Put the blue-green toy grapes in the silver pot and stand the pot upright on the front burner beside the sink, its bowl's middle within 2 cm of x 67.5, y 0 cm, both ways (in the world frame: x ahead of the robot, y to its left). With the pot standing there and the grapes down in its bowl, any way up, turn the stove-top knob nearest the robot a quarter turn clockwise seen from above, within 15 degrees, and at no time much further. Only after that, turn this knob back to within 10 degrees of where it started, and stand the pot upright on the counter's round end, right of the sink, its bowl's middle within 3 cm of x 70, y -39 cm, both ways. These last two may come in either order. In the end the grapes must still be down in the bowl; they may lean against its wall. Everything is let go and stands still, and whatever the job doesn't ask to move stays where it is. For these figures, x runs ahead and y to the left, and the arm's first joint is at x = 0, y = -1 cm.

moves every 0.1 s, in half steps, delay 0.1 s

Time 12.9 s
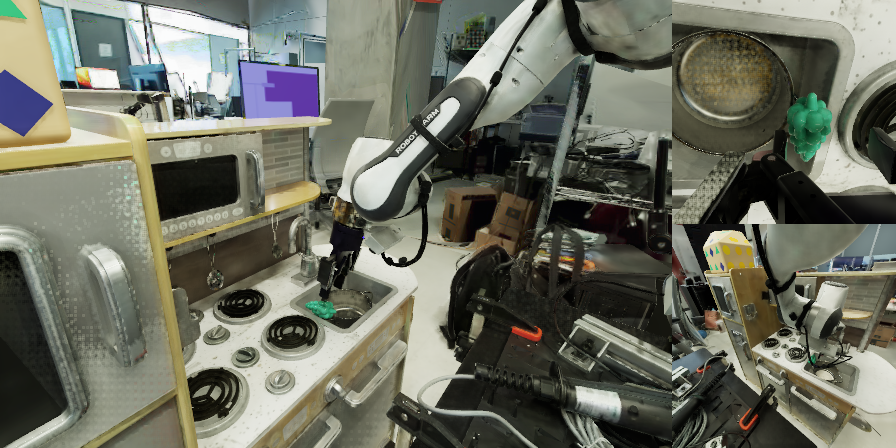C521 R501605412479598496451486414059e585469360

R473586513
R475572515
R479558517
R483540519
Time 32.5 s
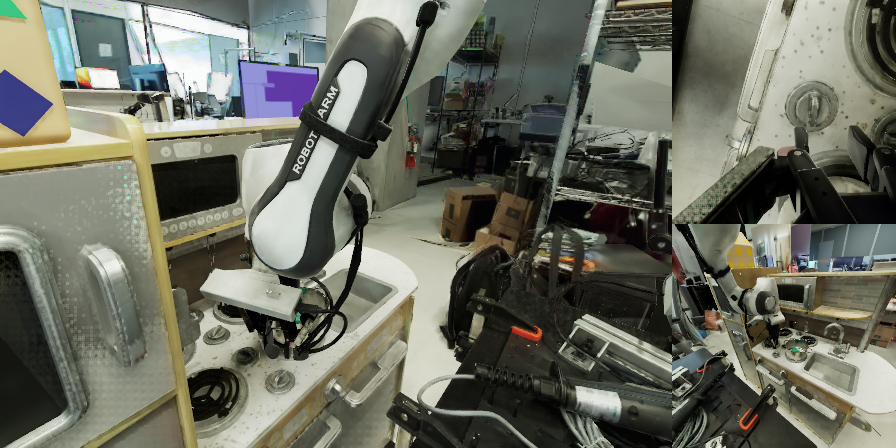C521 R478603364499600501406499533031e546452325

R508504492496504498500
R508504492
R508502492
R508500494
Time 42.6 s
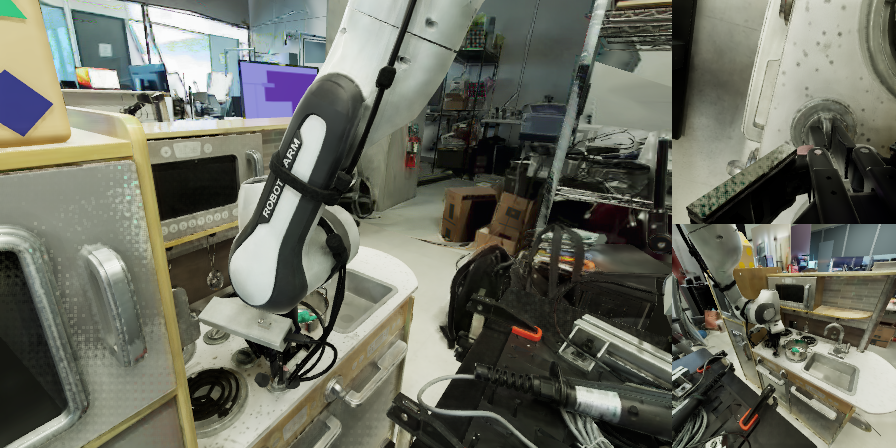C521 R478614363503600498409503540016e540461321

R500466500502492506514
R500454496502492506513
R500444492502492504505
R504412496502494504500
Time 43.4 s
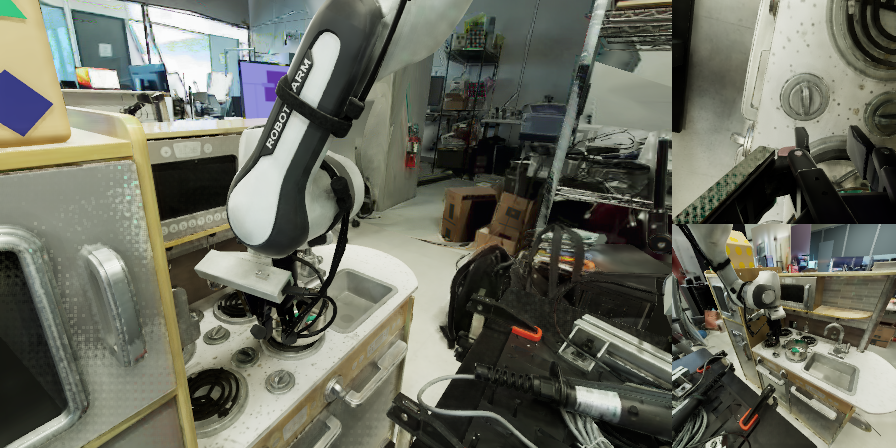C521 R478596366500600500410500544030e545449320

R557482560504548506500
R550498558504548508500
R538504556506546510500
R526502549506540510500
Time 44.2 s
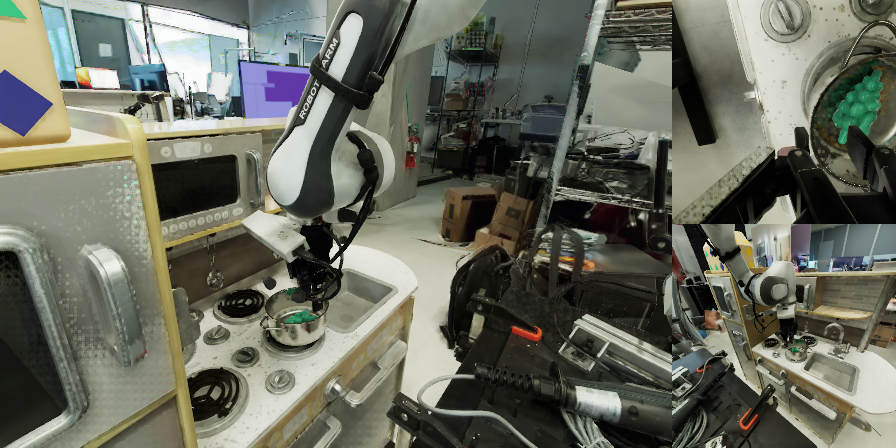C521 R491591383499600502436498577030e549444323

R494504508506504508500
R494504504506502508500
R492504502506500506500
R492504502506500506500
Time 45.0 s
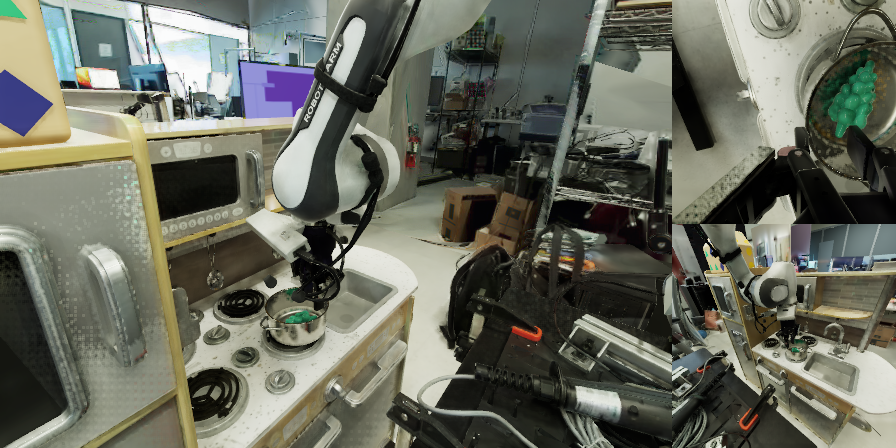C521 R492592384497600505438495579030e549444323

R494500500
hold
hold
hold
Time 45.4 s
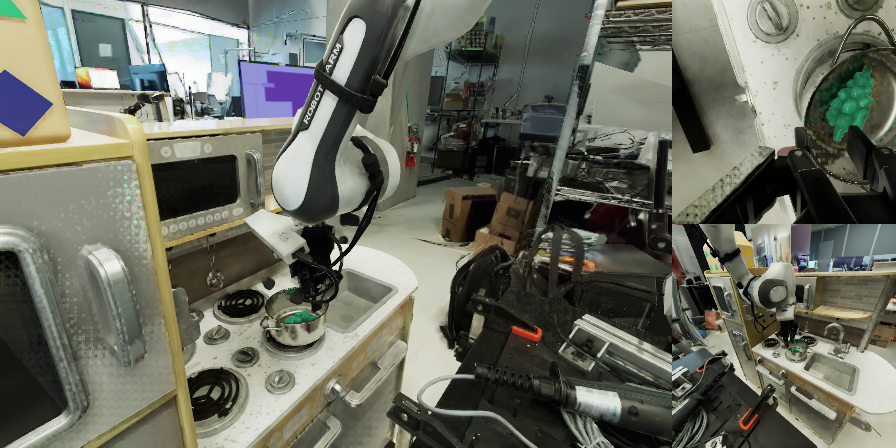C521 R491592383496600505438493578030e549444323

hold
hold
hold
hold
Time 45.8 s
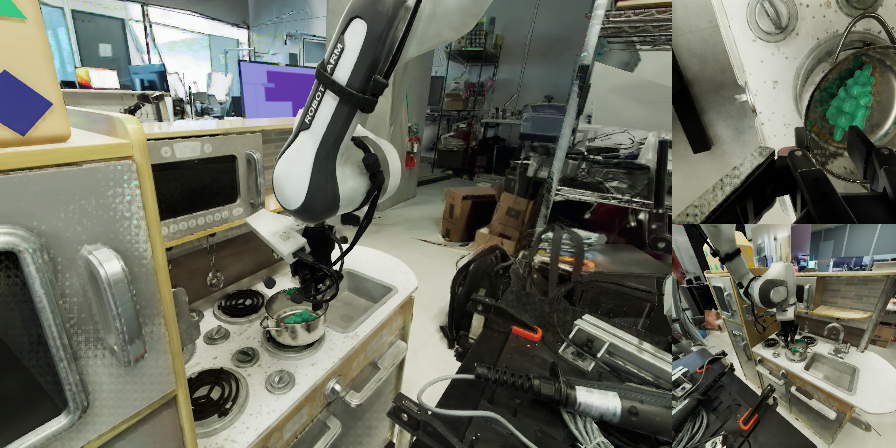C521 R491592384496600505439494579030e549444323

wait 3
R498500498500504500500
R496502496500510500500
R492504490500524500500
R489506484500534500500
R485508481502540498500
R487508481502542498500
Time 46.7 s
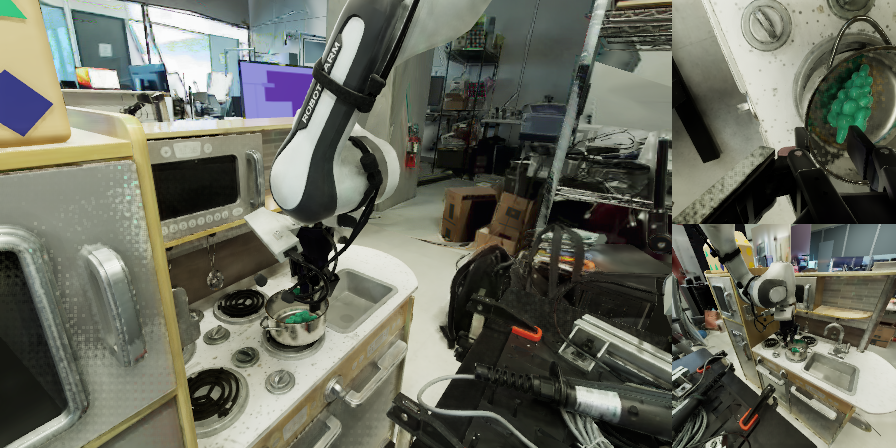C521 R489592382495600505450494586030e549444322

R491512484502538496500
R493514488502532496500
R500522496502524496500
R500530500502516496500
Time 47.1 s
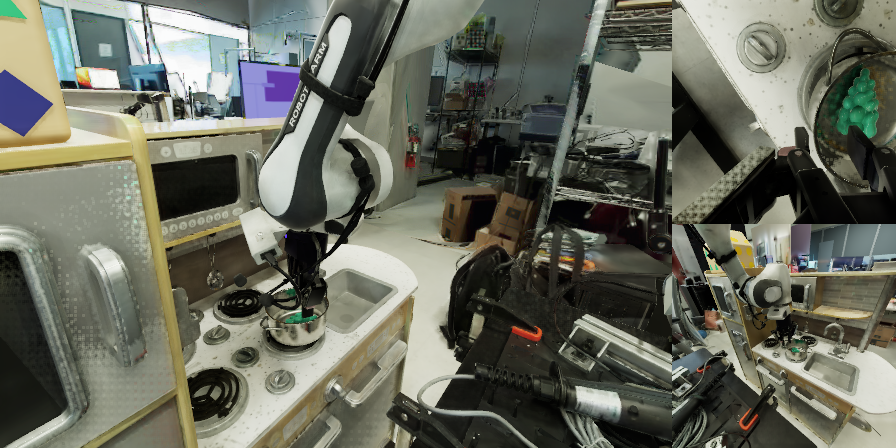C521 R488593379496600506465493593030e546445319

R500538504502510496500
R500542506502506496500
R498550508
R496558508
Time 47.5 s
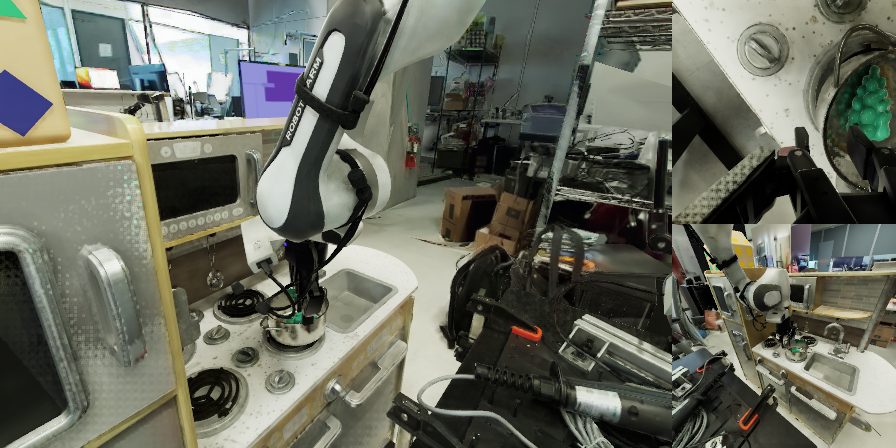C521 R488597379497600505467495594030e545448319

R494554508
R494550508
R492536506
R490524506
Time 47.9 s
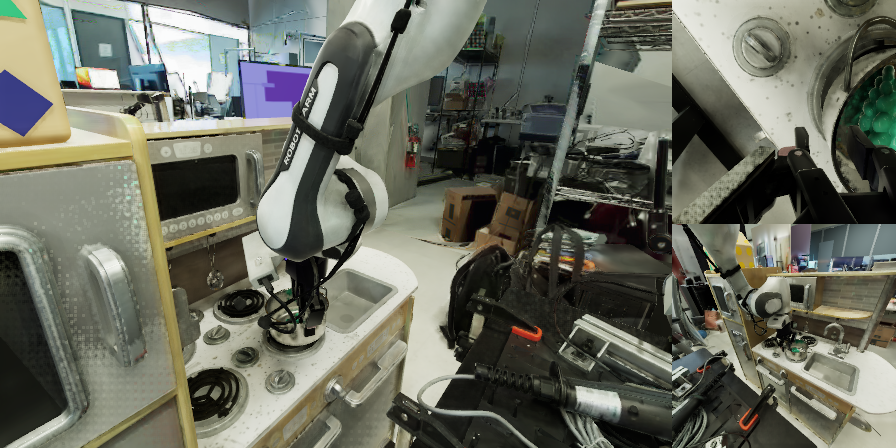C521 R489603379498600505467494594030e543452320

R490514504
R490508504
R492508502502502502490
R494508502502502502490
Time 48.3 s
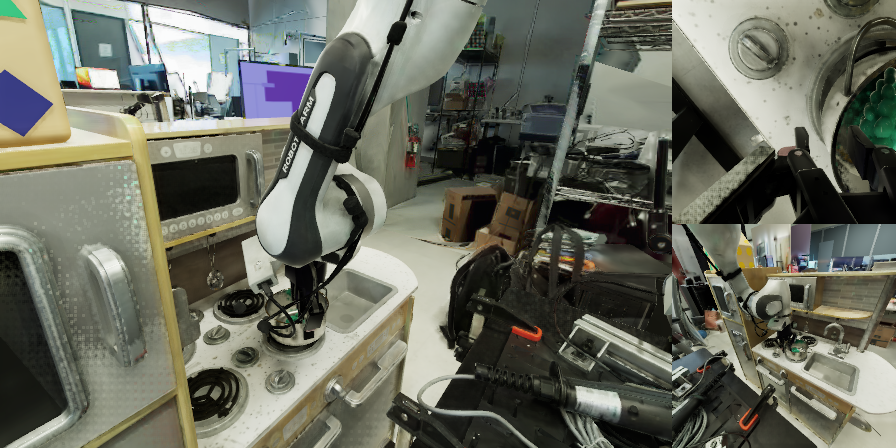C521 R488604379498600506468494594029e542453320

R496508500502502500472
R498508500502502500480
R498504500502500500482
R500502502502500500490
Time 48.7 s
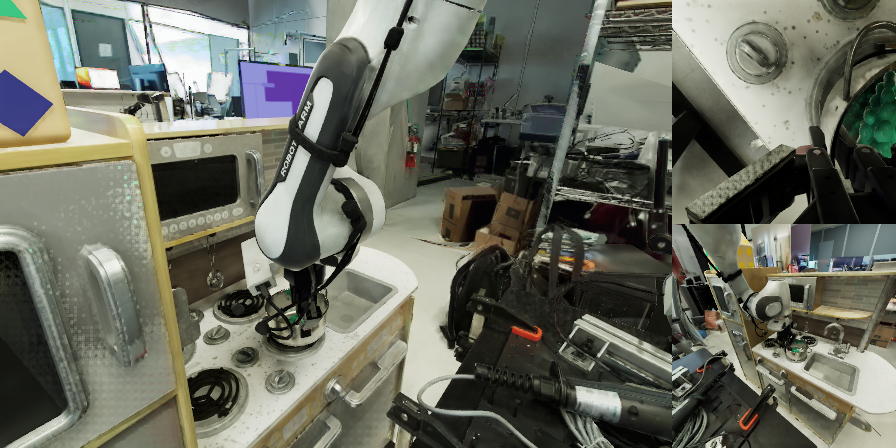C521 R488605379497600506469493595008e542454320

R502482502500500498493
R504460504500500498494
R531452531500500498494
R560446555
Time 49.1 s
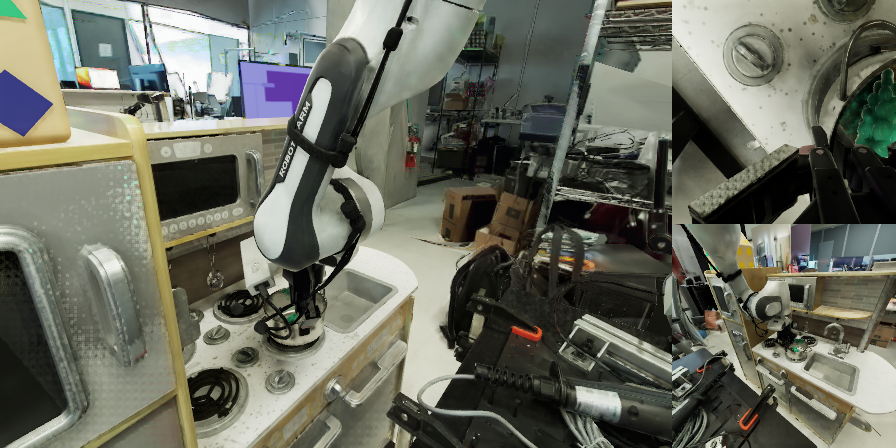C521 R487604381497600508469492595006e542454321

R592456582
R614466595494498498494
R622476601494496498494
R622480599492496498494
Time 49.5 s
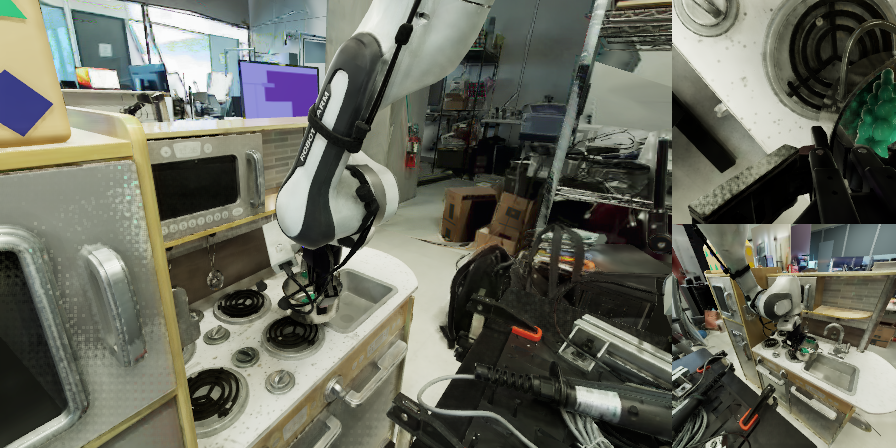C521 R498601394498600509470490595006e546452325

R612482595492496500494
R600482596492494500494
R590484598492494502494
R586488604492494502494
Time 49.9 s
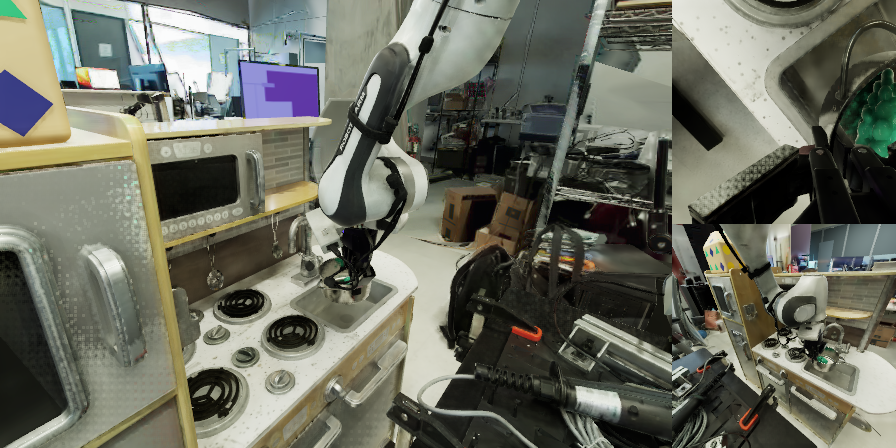C521 R516600411499600509471491595006e554453335

R585498611494494502494
R583506615494494500494
R581514619494494500494
R577518621494492500494
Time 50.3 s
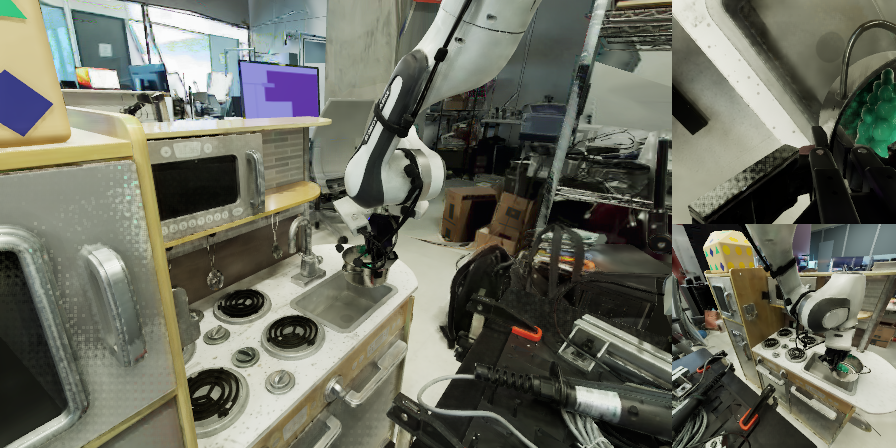C521 R529600428498600509472491595006e561456344

R571522621494492500494
R567524619494492500494
R556522604496492500494
R548520592496492500494
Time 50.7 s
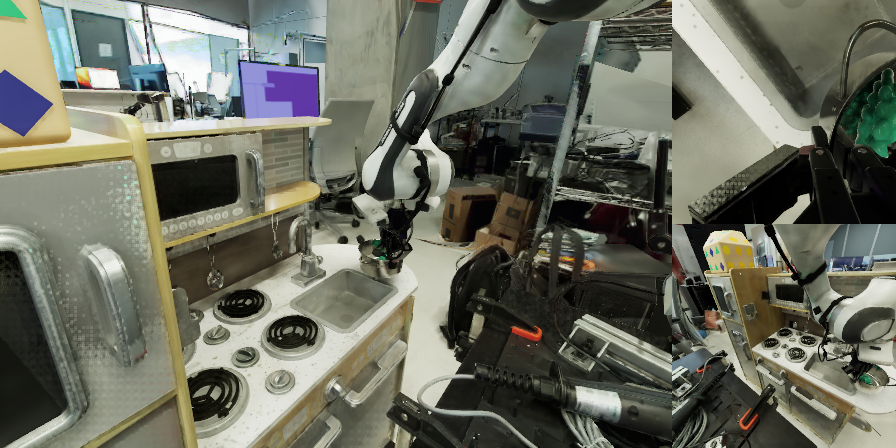C521 R541603445498600508471492595006e568465351

R533516569496494500494
R524510553496494500494
R513502533496494498494
R509496520496494498494
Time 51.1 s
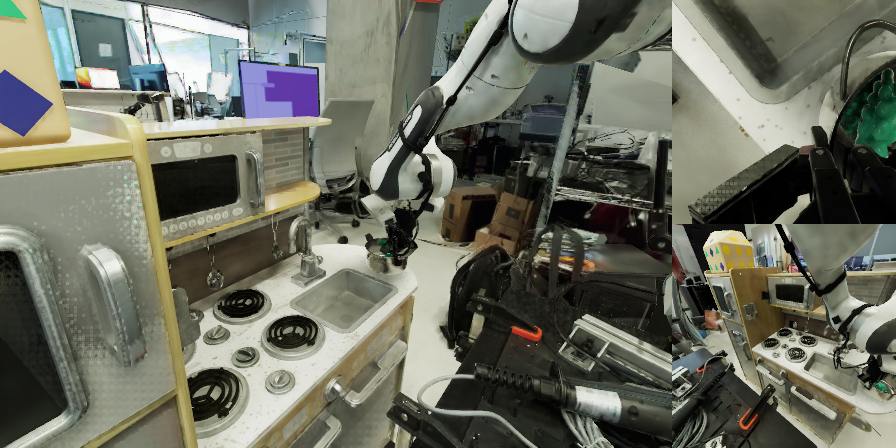C521 R546606455497600508471491595006e572474355

R507492512496494498494
R510490508496494498494
R512490505496494498494
R514490503496494498494
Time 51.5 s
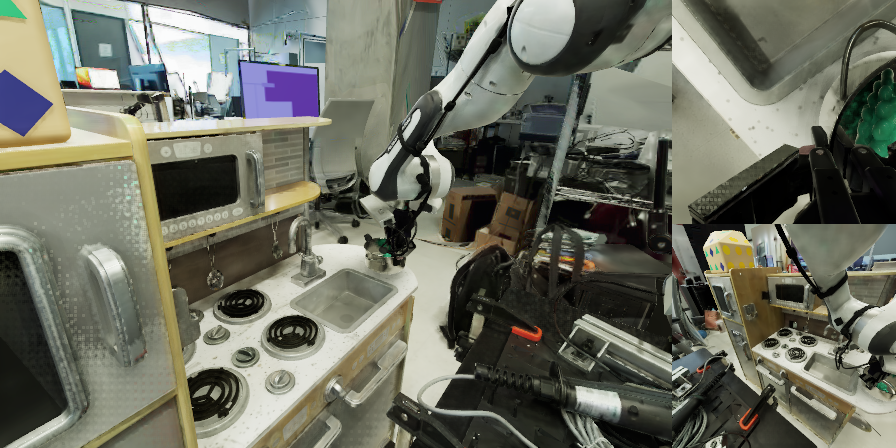C521 R545607456497600508471491595006e573476356

R512490503496496498494
R508492502
R502494500
R498496498
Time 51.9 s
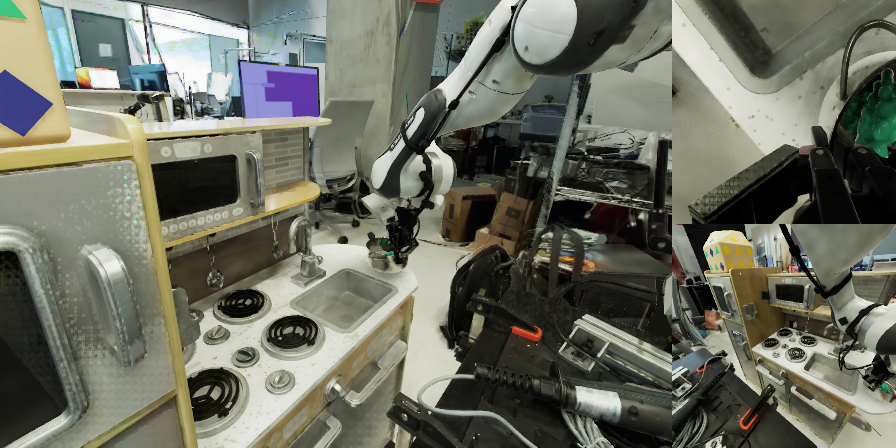C521 R547606457498600507469493595006e574476357

R496498496
R498500496
hold
hold
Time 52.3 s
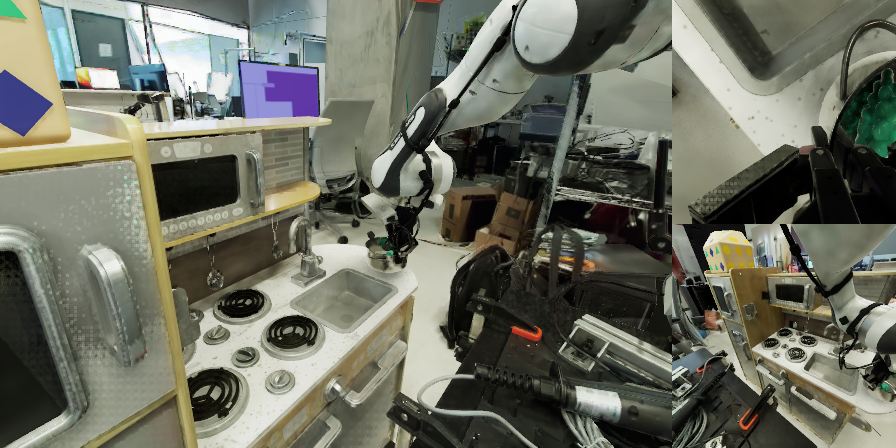C521 R547606456498600506469493595006e574476357

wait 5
R502508498
R502518498
R504524498
R502528500
R502524502
R500518506
R496512510502500502530
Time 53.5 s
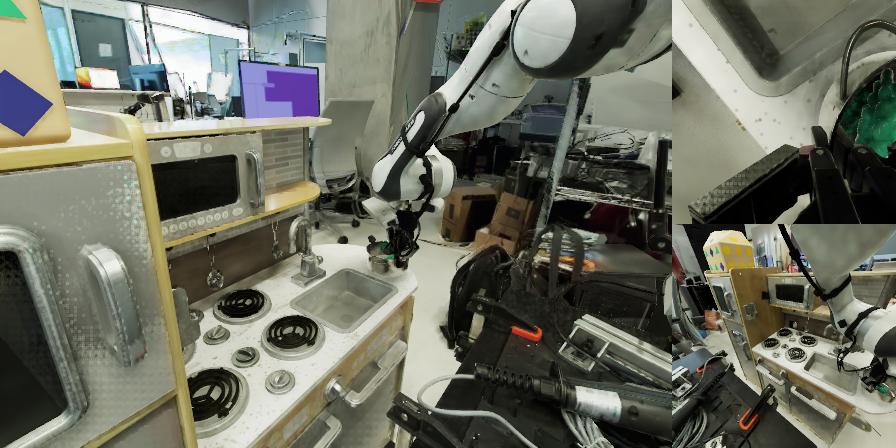C521 R548608455499600505469495595006e574477357

R497508512502500502530
R497508512504500502528
R498510510502500502520
R500492506502500502512
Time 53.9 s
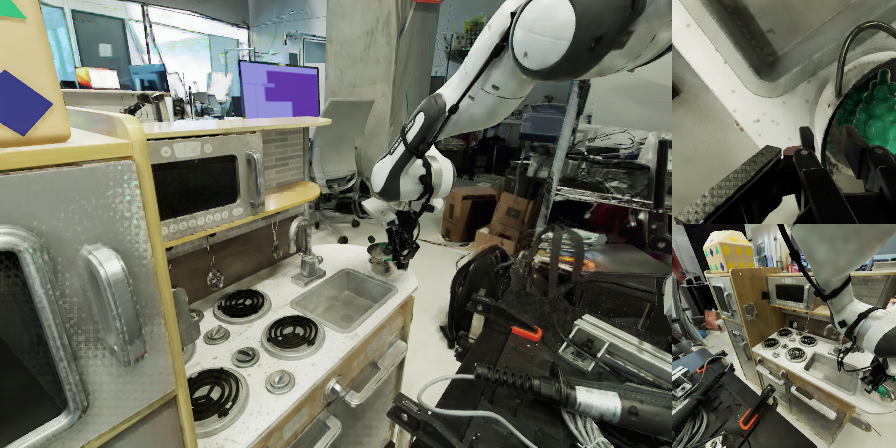C521 R547608455498600505468494595028e574477357

R500474504
R500446500
R500422496
R501404482498500500508
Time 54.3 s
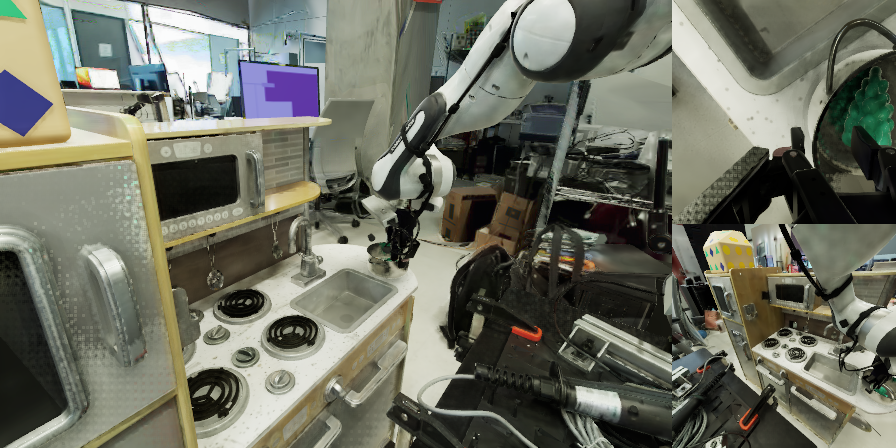C521 R547606457498600507468493595036e574477357

R504396464496500498508
R503394436490500496527
R502396412486500495521
R502406406486500493532
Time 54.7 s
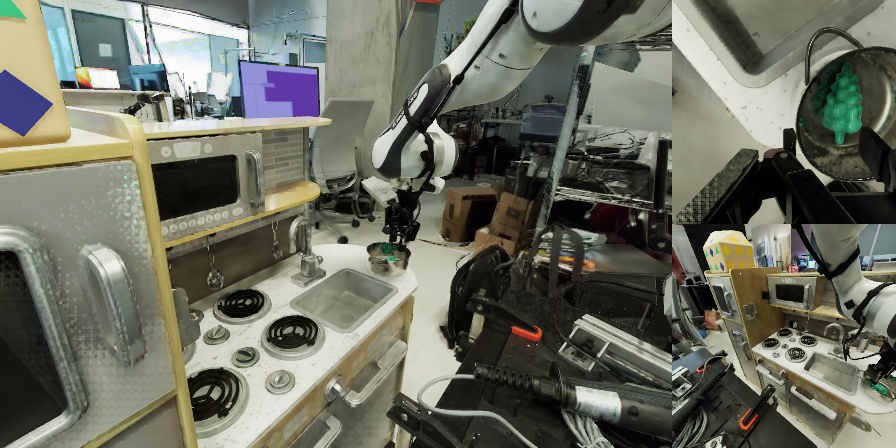C521 R545594457496600507469492595050e574467355

R506414406486500493523
R511432417488502493521
R515448429490502492513
R518464445492504494505
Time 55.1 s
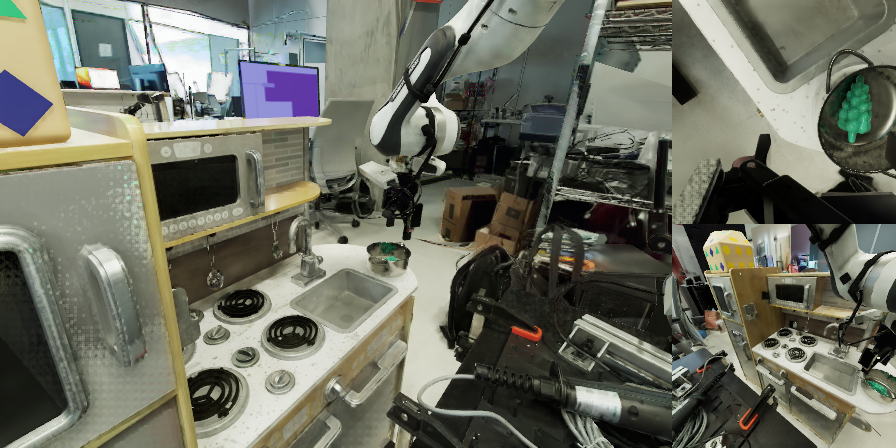C521 R543583449497600502467497594084e573456351

R518478455494504494500
R516484463496504494500
R515488467496504494500
R513486471498504494500
